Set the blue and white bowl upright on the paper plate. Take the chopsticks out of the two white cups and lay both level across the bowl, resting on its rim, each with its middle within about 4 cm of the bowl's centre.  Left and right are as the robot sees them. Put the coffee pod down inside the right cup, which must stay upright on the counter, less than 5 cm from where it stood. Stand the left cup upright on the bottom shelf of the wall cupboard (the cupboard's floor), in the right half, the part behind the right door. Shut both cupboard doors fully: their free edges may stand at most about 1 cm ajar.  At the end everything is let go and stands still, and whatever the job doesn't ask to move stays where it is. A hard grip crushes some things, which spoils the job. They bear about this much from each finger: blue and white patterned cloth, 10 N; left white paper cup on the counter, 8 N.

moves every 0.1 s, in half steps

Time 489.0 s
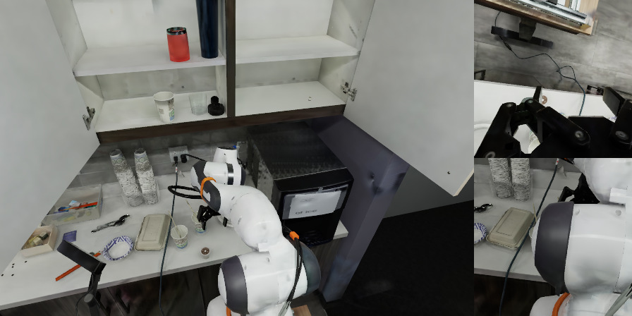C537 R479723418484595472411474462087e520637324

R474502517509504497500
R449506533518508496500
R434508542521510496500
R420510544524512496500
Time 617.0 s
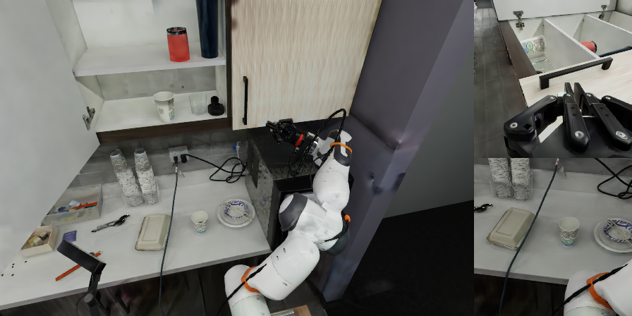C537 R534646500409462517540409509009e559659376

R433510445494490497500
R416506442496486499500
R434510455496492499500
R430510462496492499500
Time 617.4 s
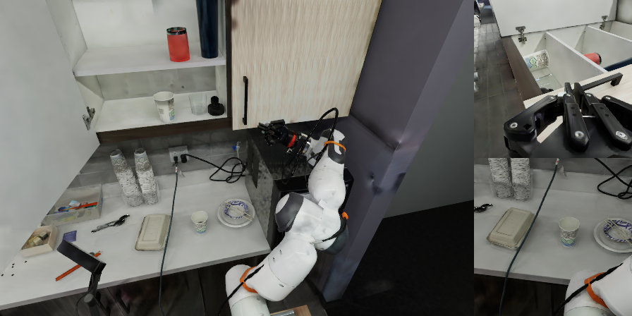C537 R524644493408462510539409514009e556655373

R426510464497494500500
R414508461497490500500e448458481
R433512468e454462484
R427514471500496497500
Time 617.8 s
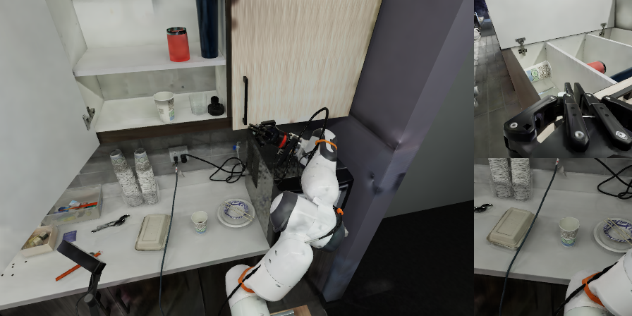C537 R514643489409459504540410518009e552652373

R420512475500494497500
R408512472501492499500
R425512478
R421514479501496499500
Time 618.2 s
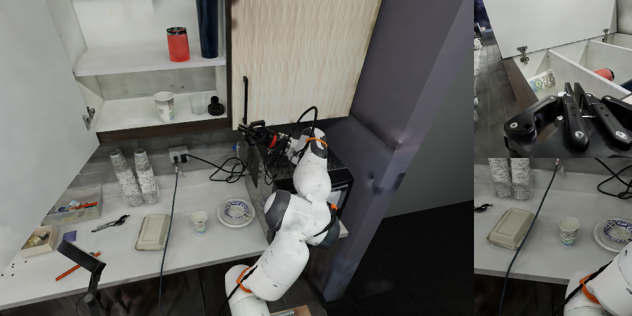C537 R503642486409458498540411521009e548650373

R418512479500494500500
R407512476501492501500
R425514481
R422514481503496500500
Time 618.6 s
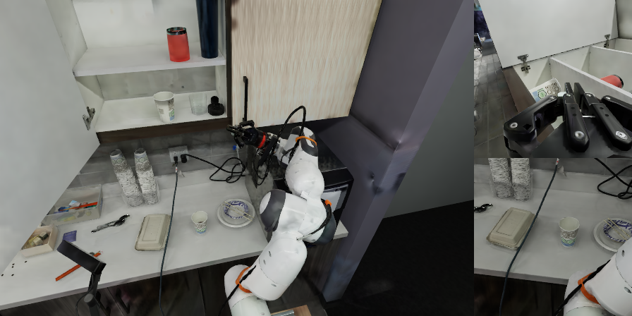C537 R493641484410456493541412524009e545649373

R420512480500496500500
R410512479500494500500
R427514485
R421516485501498499500
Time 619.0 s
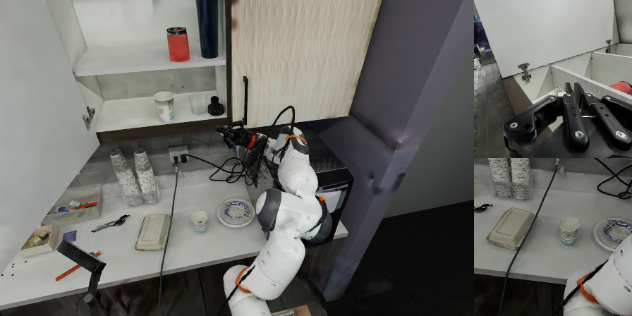C537 R481640481412454486542413527009e543648374

R417516486501498499500
R405516486500496500500
R424518490e459484501
R419522492500500500500e460486502
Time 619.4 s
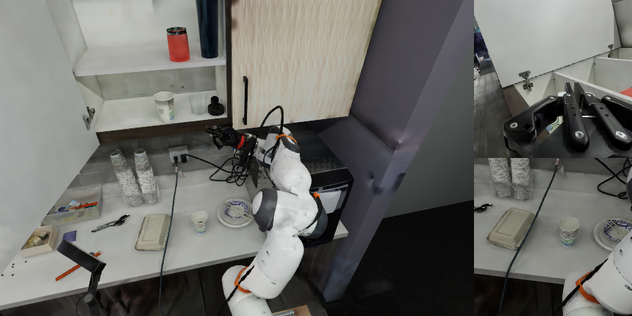C537 R470639478415451481542415530009e540648376

R415526490500500503500
R407528487499498504500
R427528490
R424532490497500506500
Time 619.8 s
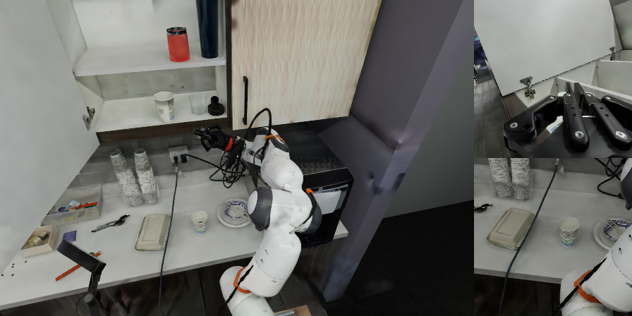C537 R458641476418448478544417533009e537648379

R422534489494498508500
R412536487493496513500
R431532492494498511500
R429532491494498514500
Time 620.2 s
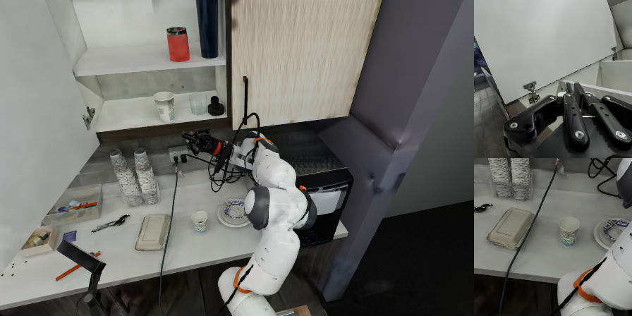C537 R448643474421444476546419538009e535648381

R429532491493496515500
R421534488493494518500
R438530491494498514500
R434530489493498515500e494522537
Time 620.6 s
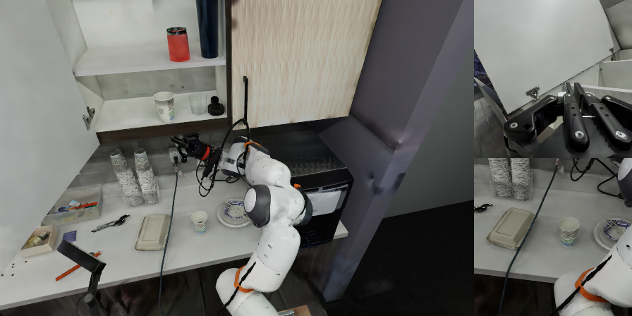C537 R436646471427437474549425544009e534652387

R429532488491498517500
R418536482491496517500
R434534486493498513500
R431534486493498513500
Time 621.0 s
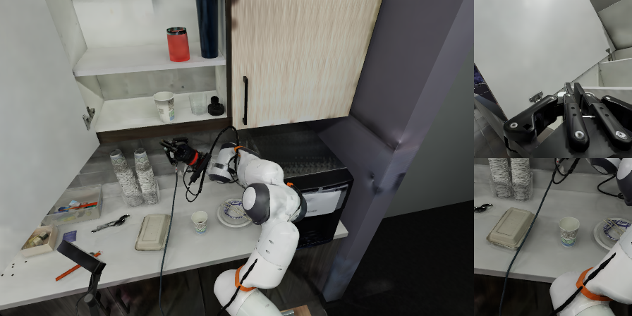C537 R426649468433430474553431549009e532655392

R431536486491498514500
R421538485490498515500
R437532489493500513500
R432534485493500513500
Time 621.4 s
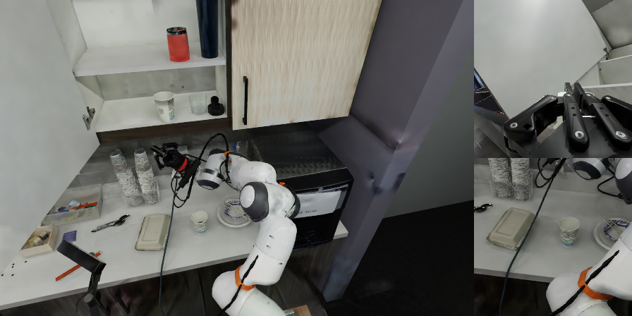C537 R417652465439425474555437554009e530659398

R429532485491500514500
R418532482490498515500
R435526488493500510500
R431528486493500513500e463538539
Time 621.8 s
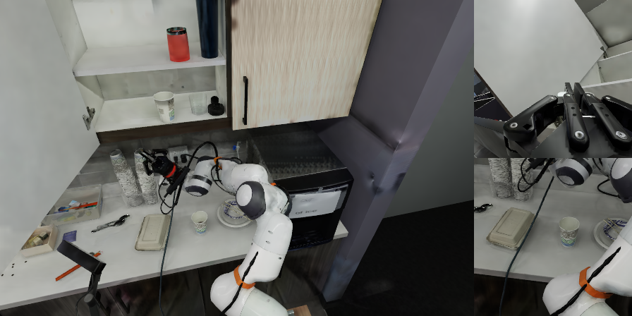C537 R406656461446419477557444560009e525665404

R428528486493500513500
R418530482491498514500
R437524484494500511500
R434524481493500513500
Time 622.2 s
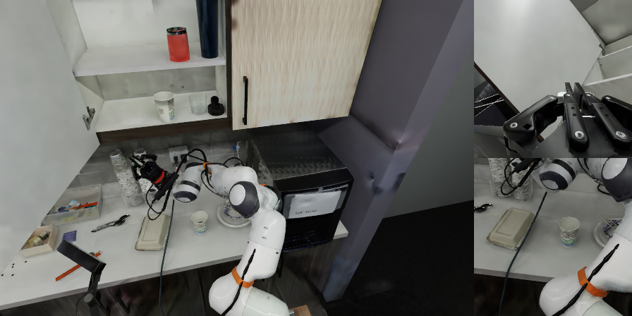C537 R396658458451416479558450565009e520670409

R431526481491500514500
R423528478490500515500
R438524482493502513500
R432524479493502513500
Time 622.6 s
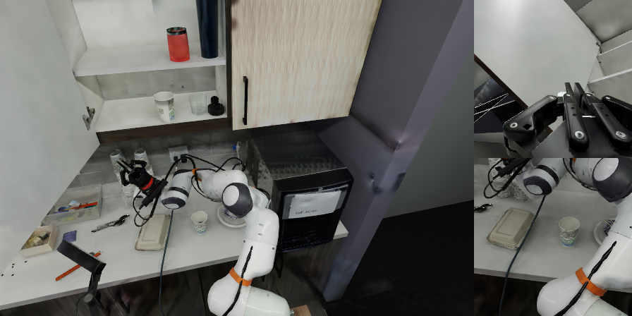C537 R385662454457411483559458569009e512677414

R431526478491502514500
R424526473490500515500
R441522479493502513500
R437522475491502514500
